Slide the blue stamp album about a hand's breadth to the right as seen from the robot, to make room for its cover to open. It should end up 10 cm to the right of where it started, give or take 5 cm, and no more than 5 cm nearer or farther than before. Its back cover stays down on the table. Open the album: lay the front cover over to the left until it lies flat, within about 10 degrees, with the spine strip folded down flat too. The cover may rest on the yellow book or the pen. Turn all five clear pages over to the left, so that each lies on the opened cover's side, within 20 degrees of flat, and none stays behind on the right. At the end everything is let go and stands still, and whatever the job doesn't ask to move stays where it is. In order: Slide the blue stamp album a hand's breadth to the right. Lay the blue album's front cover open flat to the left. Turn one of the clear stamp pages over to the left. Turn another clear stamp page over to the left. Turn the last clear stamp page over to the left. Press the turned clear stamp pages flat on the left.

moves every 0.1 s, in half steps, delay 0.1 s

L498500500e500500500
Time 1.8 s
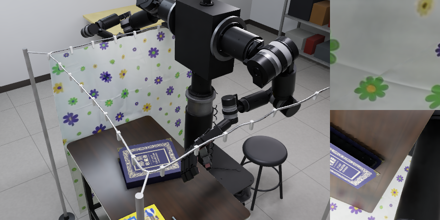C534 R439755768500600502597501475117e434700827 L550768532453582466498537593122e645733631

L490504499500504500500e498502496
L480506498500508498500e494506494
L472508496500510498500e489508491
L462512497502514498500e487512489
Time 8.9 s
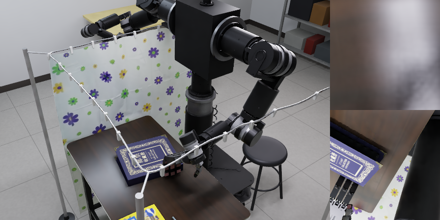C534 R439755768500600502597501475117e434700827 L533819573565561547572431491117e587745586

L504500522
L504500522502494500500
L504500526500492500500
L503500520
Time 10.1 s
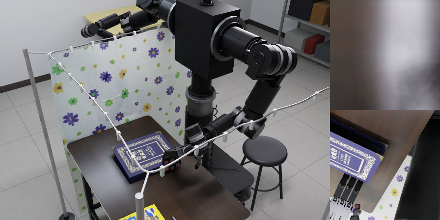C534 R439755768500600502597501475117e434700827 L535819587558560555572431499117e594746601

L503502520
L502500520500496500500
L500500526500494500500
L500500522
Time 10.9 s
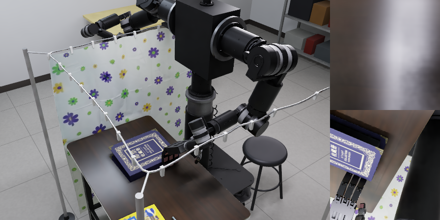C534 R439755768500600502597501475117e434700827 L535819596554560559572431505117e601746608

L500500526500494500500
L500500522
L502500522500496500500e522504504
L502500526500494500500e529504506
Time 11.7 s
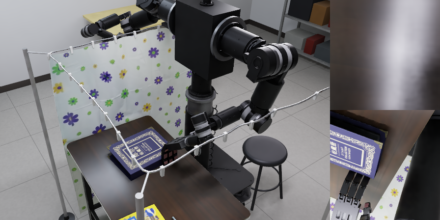C534 R439755768500600502597501475117e434700827 L535819606549561563572431511117e607745614

L502500522502496500500e524504498
L502502524500496500500
L502500520
L501498518500496500500
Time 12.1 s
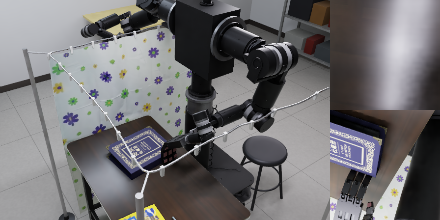C534 R439755768500600502597501475117e434700827 L535819610547560564571431513117e611745616

L502498520500494500500e522500502
L507490510e525506492
L514484493
L511478489
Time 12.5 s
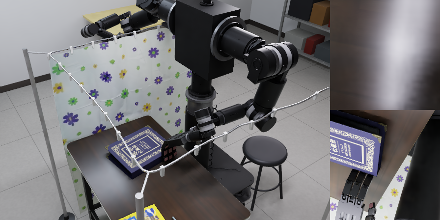C534 R439755768500600502597501475117e434700827 L536818613545560566571431515117e614745617

L508474493
L506476494
L500476498502500502490e513506485
L496474504502500502490e513506485
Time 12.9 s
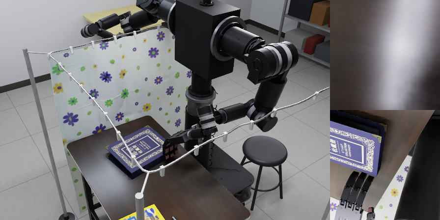C534 R439755768500600502597501475117e434700827 L538812612545560566571431514112e615745617

L496474502
L496482502
L496482504502500502494
L494476504502500502494
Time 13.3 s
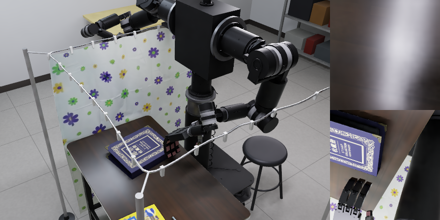C534 R439755768500600502597501475117e434700827 L537808612545560567571431514104e616746615

L494474504e505504492
L494480504502500502500e509504487
L498494500
hold
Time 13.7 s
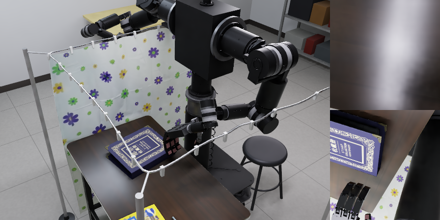C534 R439755768500600502597501475117e434700827 L536803613544559567572432513101e616746614

hold
hold
L487498509500500502500e496500500
L453492538505502508500e484502497
L414482577513506513500e463504491
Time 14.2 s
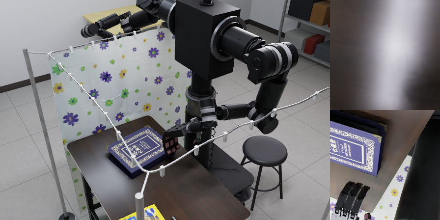C534 R439755768500600502597501475117e434700827 L533803615543560568573433512101e615746613

L386472609517508517500e447504484
L374466634519510517500e434504479
L377468650519512515500e422502476
L391474651517512513500e418498472
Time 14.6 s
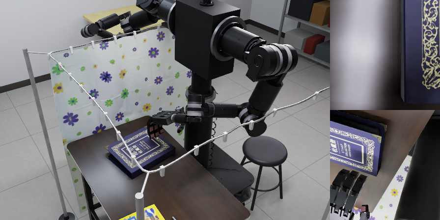C534 R439755768500600502597501475117e434700827 L509797641540555573581441499101e604747610

L408488639513510507500e415492468
L424506616508506501500e413488466
L436524585502500500500e417484468
L442538551496496498500e425480468
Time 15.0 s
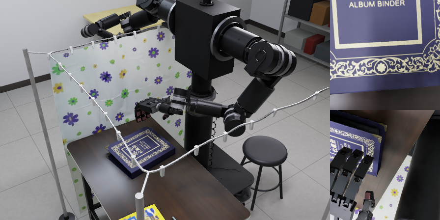C534 R439755768500600502597501475117e434700827 L490796668542549577583445490101e586745603

L445544518492494499500e432478471
L450542496492492501500e444480476
L459534485492494501500e458482481
L475520486494496500500e473488490
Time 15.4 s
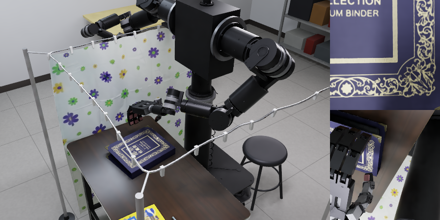C534 R439755768500600502597501475117e434700827 L479805672538552576583444497101e574741598

L490506495e492496497
hold
hold
hold
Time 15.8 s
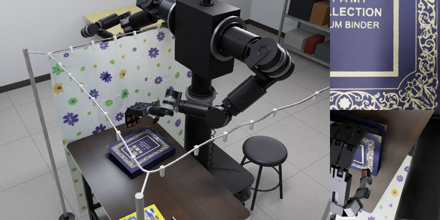C534 R439755768500600502597501475117e434700827 L477806671537554576583444499101e571740597

hold
L500512500
L502524500
L502526500
L502526500e499496518
L500528498e500494522
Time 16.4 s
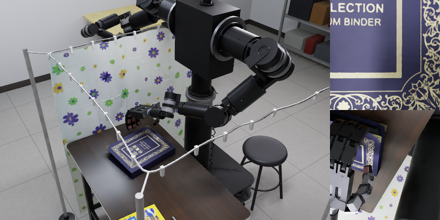C534 R439755768500600502597501475117e434700827 L477811670537554576583445499101e570740597

L502526502
L502526500502500498493
L502526500502500500493
L502510500500500500484
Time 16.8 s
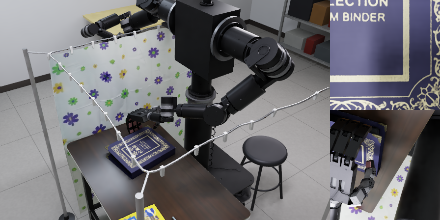C534 R439755768500600502597501475117e434700827 L477817670537553576583444499093e569738600

L502496500500500498482e507502512
L502484496500500500496e515506509
L506476496500498500495
L504486496
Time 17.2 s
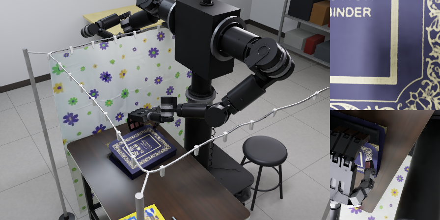C534 R439755768500600502597501475117e434700827 L478815670537553576583444499069e570739601

L504484496
L506476494
L505476492
L504486494
